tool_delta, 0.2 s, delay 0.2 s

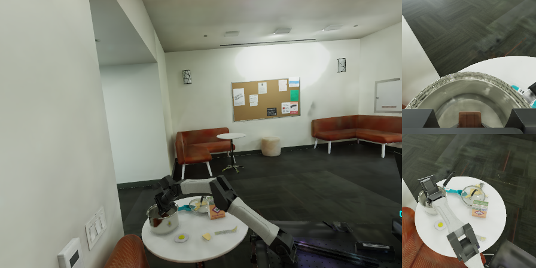R -269 572 1032, -60 63 50, 65 2 76, 29. Camera 646, -1 14 99, 100 9 0

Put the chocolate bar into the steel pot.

R501495523507505492488
